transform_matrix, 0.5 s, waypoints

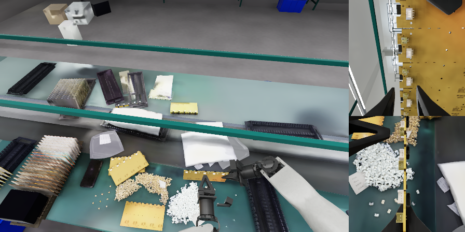R 468 -167 175, 6 77 -64, 100 -7 1, 2. L 443 -72 214, 100 -7 0, 0 0 -100, 26. Base. Camera 158 60 965, 66 0 -76, 0 -100 0
right matrix: 0.037 0.998 0.060 0.468 0.639 -0.069 0.766 -0.167 0.768 0.010 -0.640 0.175; gripper: 0.002
left matrix: -0.070 -0.004 0.998 0.443 -0.998 0.004 -0.070 -0.072 -0.004 -1.000 -0.004 0.214; gripper: 0.026
base: 0.000 0.000 0.000

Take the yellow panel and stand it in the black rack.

right matrix: 0.036 0.998 0.060 0.468 0.641 -0.069 0.765 -0.167 0.767 0.011 -0.642 0.175; gripper: 0.000
left matrix: -0.072 -0.008 0.997 0.441 -0.997 0.004 -0.072 -0.073 -0.004 -1.000 -0.008 0.213; gripper: 0.027
